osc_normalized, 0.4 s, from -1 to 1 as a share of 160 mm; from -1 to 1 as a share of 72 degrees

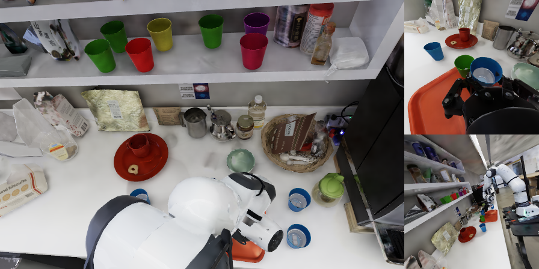R 513 -112 102, 63 59 -51, 69 -72 2, 68. Camera 138 -199 1029, 56 12 -82, 7 -99 -11

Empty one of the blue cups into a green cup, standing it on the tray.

[-0.004, 0.000, -0.167, 0.000, 0.003, 0.000, 0.36]
